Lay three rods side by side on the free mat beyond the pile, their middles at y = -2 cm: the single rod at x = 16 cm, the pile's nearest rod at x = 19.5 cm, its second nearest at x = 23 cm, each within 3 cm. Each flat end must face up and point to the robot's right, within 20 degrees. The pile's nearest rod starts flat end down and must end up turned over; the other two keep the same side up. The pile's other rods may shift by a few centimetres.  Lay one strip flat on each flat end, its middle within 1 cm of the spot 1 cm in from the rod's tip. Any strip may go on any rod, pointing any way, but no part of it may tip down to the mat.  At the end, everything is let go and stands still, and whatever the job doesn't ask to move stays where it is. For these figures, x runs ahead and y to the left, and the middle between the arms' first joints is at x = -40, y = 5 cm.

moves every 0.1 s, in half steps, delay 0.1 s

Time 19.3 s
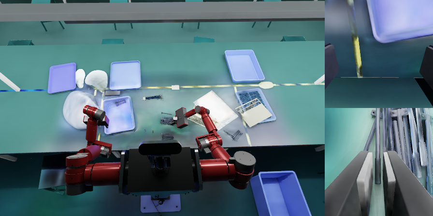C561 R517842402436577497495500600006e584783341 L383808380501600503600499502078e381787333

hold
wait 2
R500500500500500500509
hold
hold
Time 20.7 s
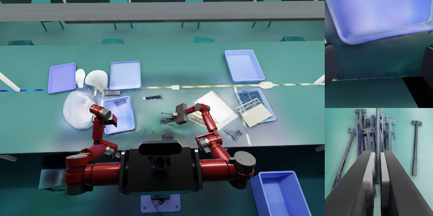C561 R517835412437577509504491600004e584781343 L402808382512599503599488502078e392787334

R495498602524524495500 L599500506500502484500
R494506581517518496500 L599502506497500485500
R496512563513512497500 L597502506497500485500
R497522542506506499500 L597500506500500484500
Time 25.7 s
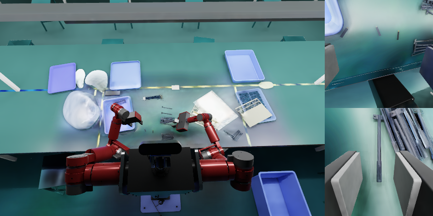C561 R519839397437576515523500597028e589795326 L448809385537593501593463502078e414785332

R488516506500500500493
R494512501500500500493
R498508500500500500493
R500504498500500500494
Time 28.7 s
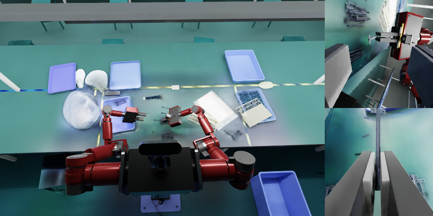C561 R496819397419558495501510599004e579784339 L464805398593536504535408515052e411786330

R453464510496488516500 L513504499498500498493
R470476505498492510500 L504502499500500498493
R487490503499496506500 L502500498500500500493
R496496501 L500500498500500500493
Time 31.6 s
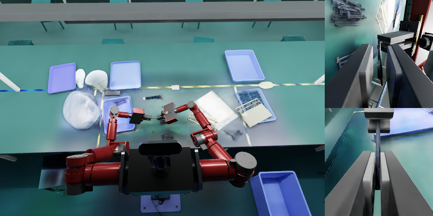C561 R487813399414549486491513599004e574774347 L475809398594534504533407516011e413787328

L500500500500500500495
L500500500500500500495
hold
hold
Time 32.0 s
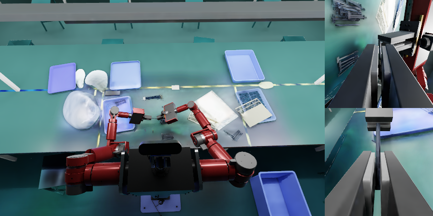C561 R487812399414549486491513599004e574774347 L475810398594534504533407516003e413787328

hold
hold
L500500500500500500507
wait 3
R500500500500500500521
R500500500500500500521
R500500500500500500508
hold
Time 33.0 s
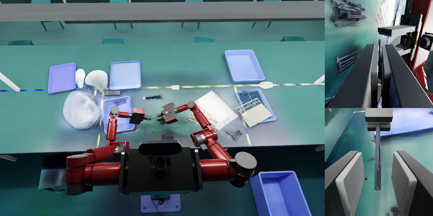C561 R487812399414549486491513599025e574774347 L475809398594534504533407516003e413787328

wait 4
L500500500512504501500
L500500500524508501500
L500500500551518503500
L500500500573528502500
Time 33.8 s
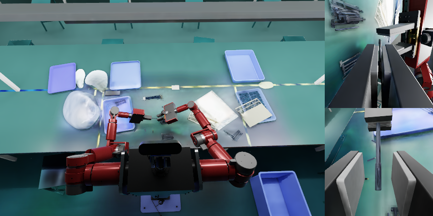C561 R487812399414549486491513599025e574774347 L475809398594534504534406499003e412788328

L498502500587532503500
L496504499595534505500
L498504498597536506500
L498504500595536505500
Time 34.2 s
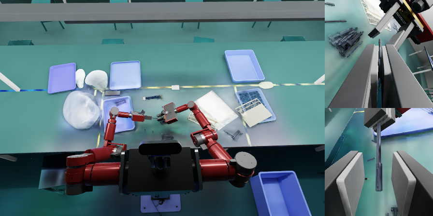C561 R487812399414549486491513599025e574774347 L475809398594534504528432432003e406790328

L496504499595534505500
L496502499598534504500
L498502498598536504500
L498502500597536506500
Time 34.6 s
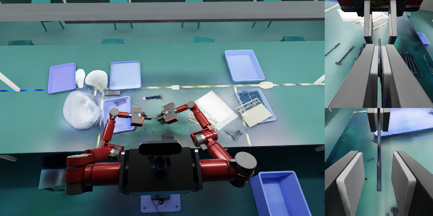C561 R487812399414549486491513599025e574774347 L475809398594534504505499400003e400791329

L498502500595536505500
L498502500595536505500
L498502500593534505500
L498502500591532504500
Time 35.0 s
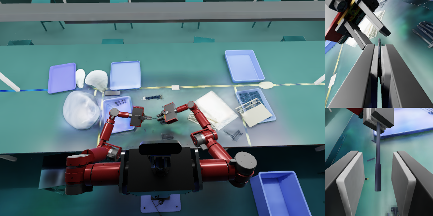C561 R487812399414549486491513599025e574774347 L475809398594534504478567429003e396791330

L498502500575528503500
L500502500559522503500
L500500502539514501500
L498500500522508501500
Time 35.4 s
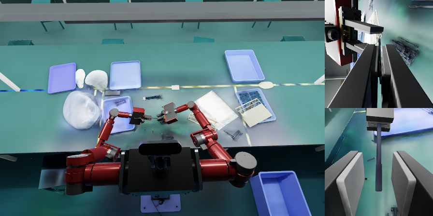C561 R487812399414549486491513599025e574774347 L475809398594534504468592477003e393791330

L498500500510504500500
hold
hold
hold
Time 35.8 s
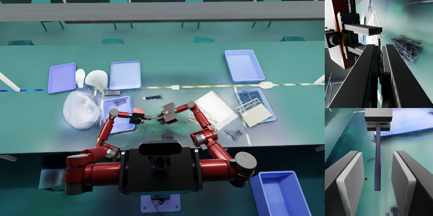C561 R487812399414549486491513599025e574774347 L475809398594534503467593485002e393791330

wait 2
R500500500500500500495
R500502500500500500495
R498504500500500500493
R498504500500500500494
R500502500500500500493
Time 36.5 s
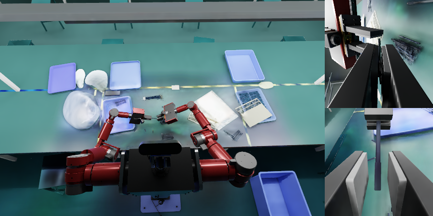C561 R487813399414549486492513599017e574774347 L475809398594534503467593485002e393791330

R500500500500500500493
R500500500500500500495
R500500500500500500495
R500500500500500500495
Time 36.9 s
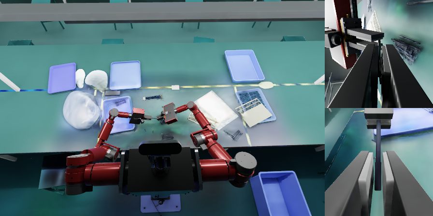C561 R487813399414549486492513599006e574774347 L475809398594534503467593485002e393791330

hold
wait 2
R500500500500500500507
hold
hold
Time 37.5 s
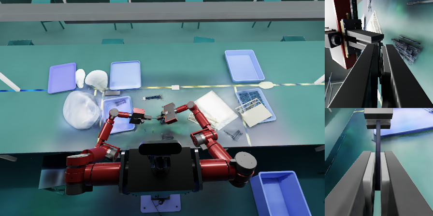C561 R487813399414549486492513599004e574774347 L475809398594534503467593485002e393791330

hold
L500500500500500500521
L500500500500500500521
L500500500500500500508
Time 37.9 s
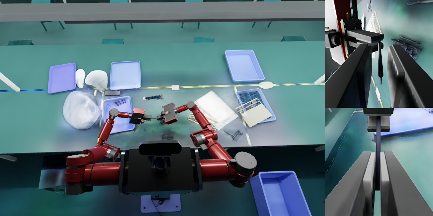C561 R487813399414549486492513599004e574774347 L475809398594534503467593485019e393791330

hold
hold
hold
L488496499
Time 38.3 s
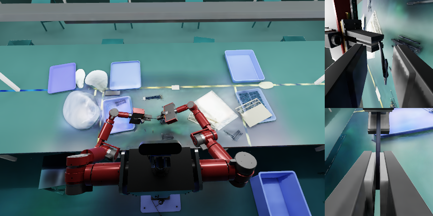C561 R487813399414549486492513599003e574774347 L475809398594534503467593485023e392791330

L473490500
L453484500
L437480498
L452492495499500512512
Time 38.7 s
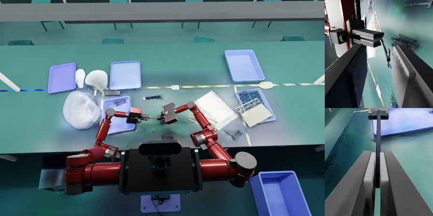C561 R487813399414549486492513599004e574774347 L467806398594534503467593485023e389791330

L472504489499500524512
R510508510503502495500 L502524480497504542500
R518516520506506491500 L525544473494506560500
R540532542512512484500 L538546470497506567500
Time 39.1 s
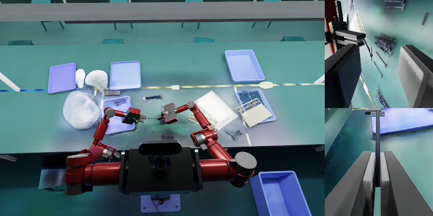C561 R488814400415551488493512599004e575774347 L463810394582557501444581482035e387789333

R557546558515516479500 L540546468497508569500
R566552568518518475500 L540544468497508569500
R569556573518520473500 L542542470497508569500
R568554571518520473500 L542544470495508567500
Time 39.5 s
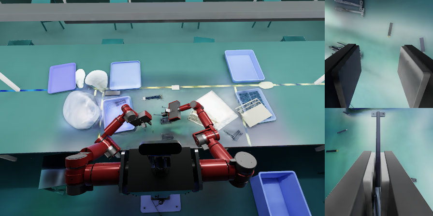C561 R500824413424564505506500600004e579775348 L470822388543590495410541483035e400780342

R567552566518520473500 L539542472496508563500
R551548555515514481500 L529542480498506545500
R537544543509510486500 L522544486500502527500
R519536533504506493500 L510538492499502512500e542488485
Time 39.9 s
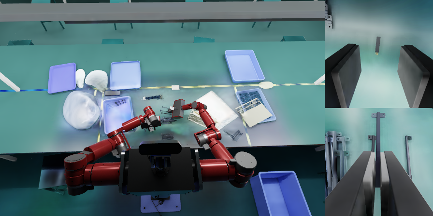C561 R512835426437574522518486597004e581773349 L476832383504600491401503486035e421766346

R505534524 L507524495
R499522514 L505514495
R497508503 L500504498
hold
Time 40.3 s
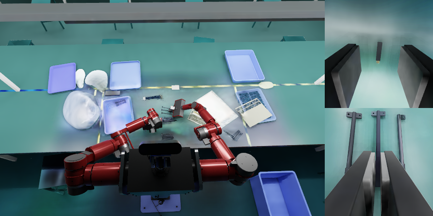C561 R514841431439575524519484597004e580765355 L477837382501600491401500487035e426764344

hold
hold
hold
R500500500500500500514
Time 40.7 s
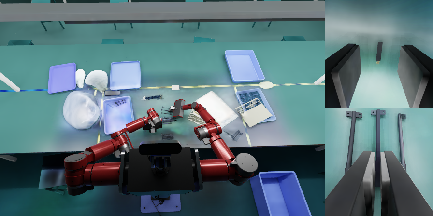C561 R513841430439575524519484597004e580764355 L477837382501600491401500487035e426764344

R500500500500500500512
hold
hold
hold
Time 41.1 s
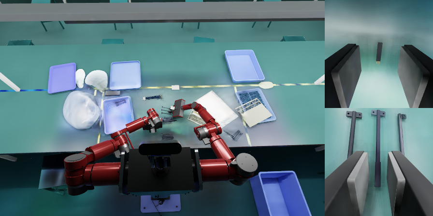C561 R513841430439575524519484597016e580765355 L477837382501600491401500487035e426764344

hold
R504488499500500500506
R507476497500500500506
R515482497
R519484496
R515492499
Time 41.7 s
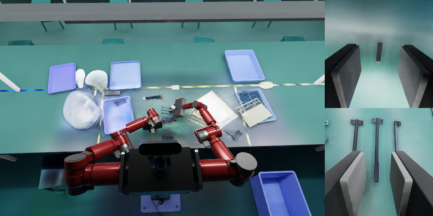C561 R515837430439575524519484597022e581770352 L477837382501600491401500487035e426764344

R506502499
hold
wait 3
L501508496500504500495
L502518492500508500495
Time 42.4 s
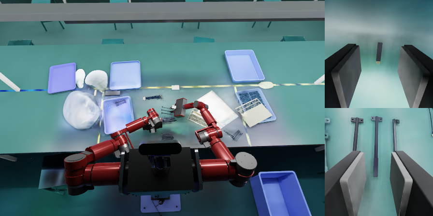C561 R516836430439575524519484597022e583771351 L477837382501600491401500488034e426764344

L503524488500512500493
L501526488500512500493
L500520492500508500493
L499514496500504500493
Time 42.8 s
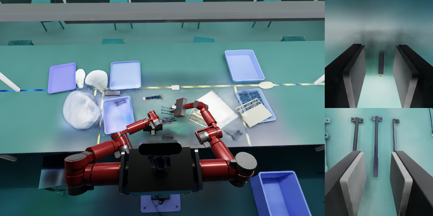C561 R516836430439575524519484597022e583771351 L478842380501600491400500496024e426766343

L498508498500500500493e505512489
L498506498500500500493e505512489
L503504495498500498493
L500502498500500500494
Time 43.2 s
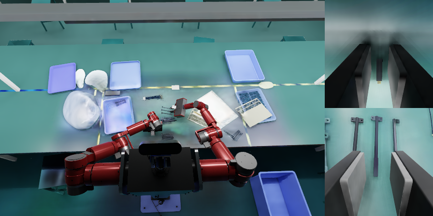C561 R516836430439575524519484597022e583771351 L478844380501600491400500497014e427768342

hold
hold
hold
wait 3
L500500500500500500495
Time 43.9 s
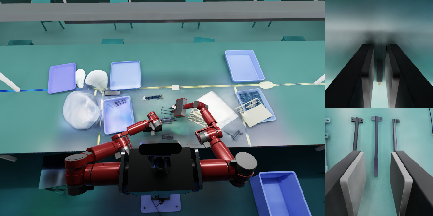C561 R516836430439575524519484597022e583771351 L478844380500600491400500497010e427768341

L500500500500500500495
L500500500500500500495
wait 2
L500500500500500500509
hold
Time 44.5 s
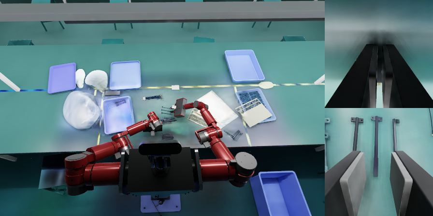C561 R516836430439575524519484597022e583771351 L478844380500600491400500497004e427768341

hold
hold
L500490500500496500500
L500480502500490500500
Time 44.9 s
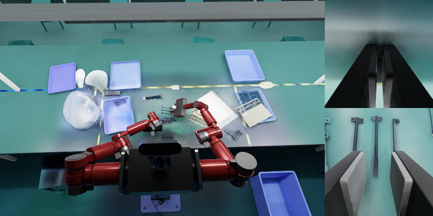C561 R516836430439575524519484597022e583771351 L478843379500600491400500496004e427768341

L501488504500474498500
L505500507500458498500
L505504505500454500500
L505502505500454500500
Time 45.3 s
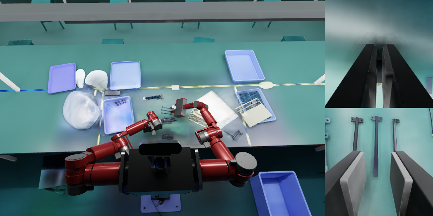C561 R516836430439575524519484597022e583771351 L478842381503600492404501473004e426769341

L505502503500454498500
L505502503500456498500
L502508502500472500500
L502512500500488500500
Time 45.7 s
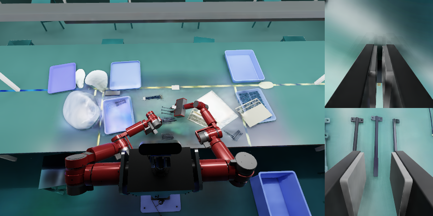C561 R516836430439575524519484597022e583771351 L479842382506600494418501443004e426771339

L500508500
hold
hold
hold
L500500500500500500514
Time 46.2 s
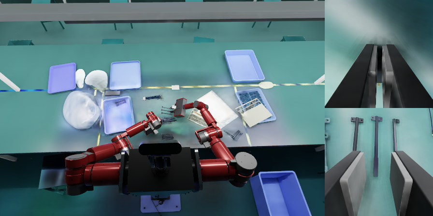C561 R516836430439575524519484597022e583771351 L479843382506600494420501441004e426771339

L500500500500500500513
hold
hold
hold
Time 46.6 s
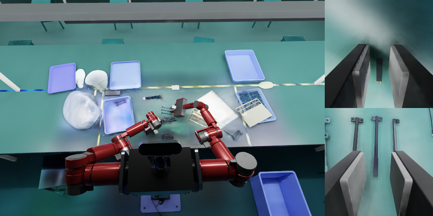C561 R516836430439575524519484597022e583771351 L479843382506600494420501441018e426771339

hold
L500484500500500500517
L500468500500500500517
L473456502500504500505
L444452502498508500500
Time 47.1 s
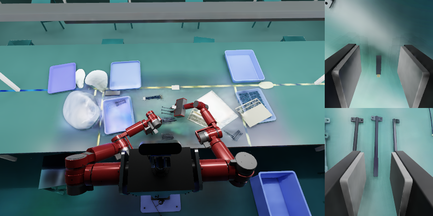C561 R516836430439575524519484597022e583772351 L478839381506600494419501441035e425772339

R492488488 L416454501497512497500
R484478478 L397454503497514497500e414526517
R459488448493516494512 L390456504496514499500e412518519
R436498422486532491512 L388454507496514499500
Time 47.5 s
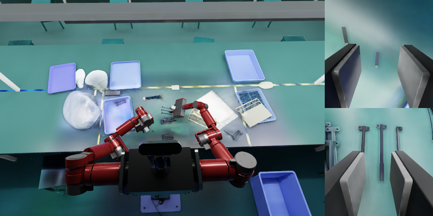C561 R514833426440576525522486596026e582776347 L460828381507599490414501449035e411777342

R419506404484534490500 L392454504495514497500
R417508403484536488500 L390454504496514499500
R415506403484538488500 L405458505498512500500
R413504402484538490500e445490481 L419464504498510498500
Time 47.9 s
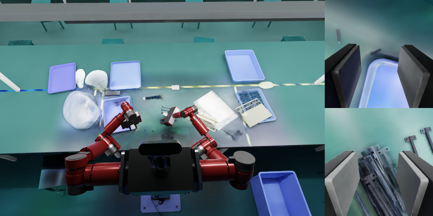C561 R499835408456584530549494587034e573783337 L438818381506599485409500459035e397778344

R413502404484536490500e440474493 L446476504498506500500
R422504410485534486500 L466486505498502500500
R432506427488526491500 L485492501
R447512445491520494500 L496498501
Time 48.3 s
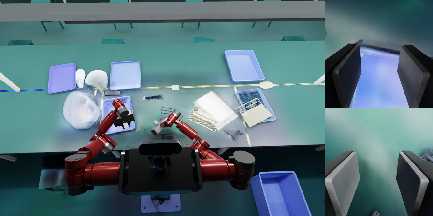C561 R483836389471591529571500570034e560779333 L428814382507598484407500463035e390777345

R474522471497510497500
R490524491
R500518498e505494507
R500506500e504492511
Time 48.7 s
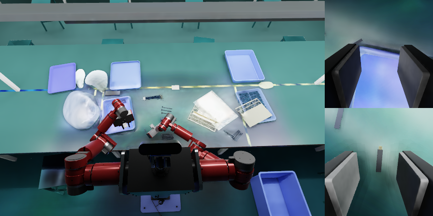C561 R478840383474592529575501566034e554776332 L427814382507598484407500463035e390777345

R505500505
hold
hold
hold
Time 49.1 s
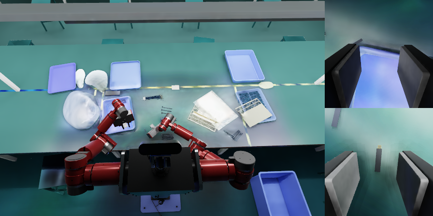C561 R478841384475592529575500566034e555775333 L427814382507598484407500463035e390777345

hold
R494502507500504500475
R486504515500508500475
R481502520500510500489
R481502522500512500500
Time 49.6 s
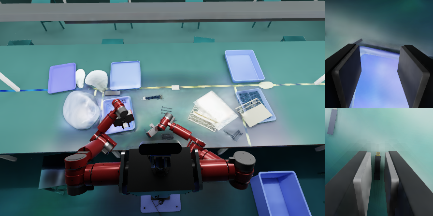C561 R477842386476592530578500562011e552773333 L427814382507598484407500463035e390777345

R489504514500508500500
R495504503e490476508
R498504500e500484508
R509504506
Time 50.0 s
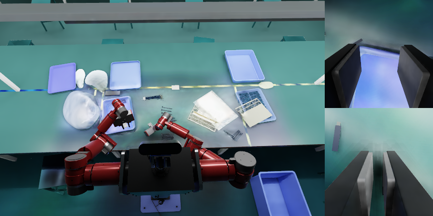C561 R474843387476592530581502559008e548767334 L427814382507598484407500463035e390777345

R504502501
hold
R502502498
hold
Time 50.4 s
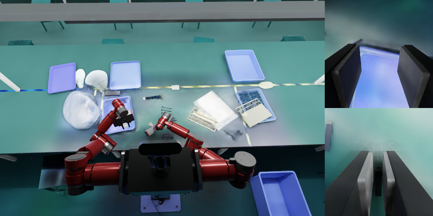C561 R475843388477592531581501559008e548767335 L427814382507598484407500463035e390777345

hold
hold
hold
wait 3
R500502500500500500495
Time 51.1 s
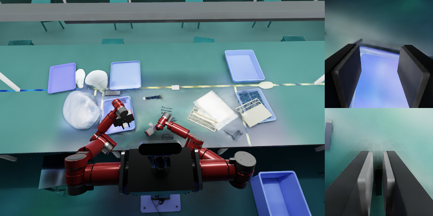C561 R475843388477592531581501559008e549767335 L427814382507598484407500463035e390777345

R500502500500500500495
R502498500
R500500500
R500500500
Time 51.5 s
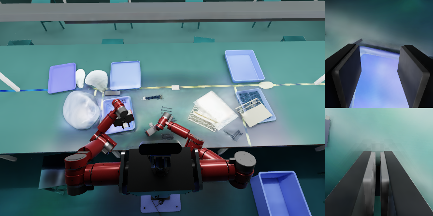C561 R475843388477592531581500559004e549768335 L427814382507598484407500463035e390777345

R503496497500500500509
hold
hold
hold
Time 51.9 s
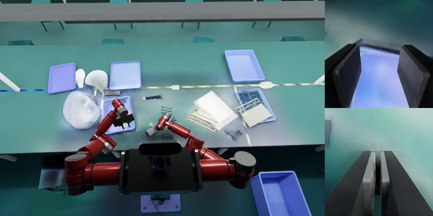C561 R476843387477592531581501559004e551769335 L427814382507598484407500463035e390777345

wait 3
R500488500509500506500
R502474502518498512500
R521476517525496518500
R534476532530496523500e605544524
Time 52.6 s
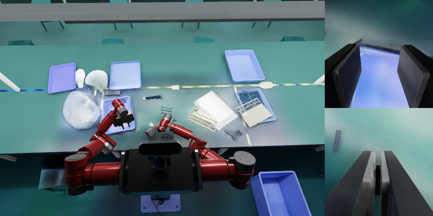C561 R476838388471587539580500560004e558774336 L427814382507598484407500463035e390777345

R546484541528494521500e608528529
R554486551527492516500
R554494559516494512500 L512506501
R558502562507492506500 L526512502500496500500
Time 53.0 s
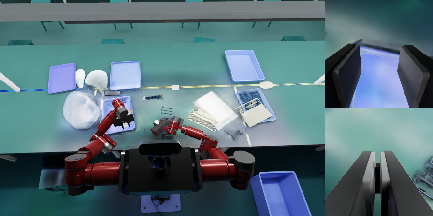C561 R483834397456572553577501564004e578780340 L428814382507598484407500463035e391777345

R556502568504492501500e552476532 L558524505500492500500
R556504568500492498500e542474530 L582536508500490500500
R555502572500492498500 L597540508500488500500
R554504570500494500500 L601542509500486500500
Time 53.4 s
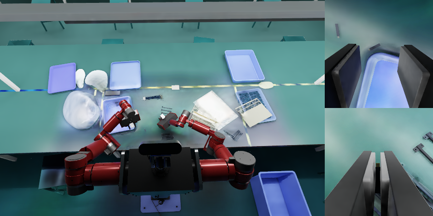C561 R494835410451571550572500570004e588777345 L441820384508599485410500457035e398776345

R554504568500492500500 L593540507498488500500
R554502568500492500500 L583538505498490500500
R548504560500496500500 L557542503500494500500
R538504548500496500500 L533546501500496500500
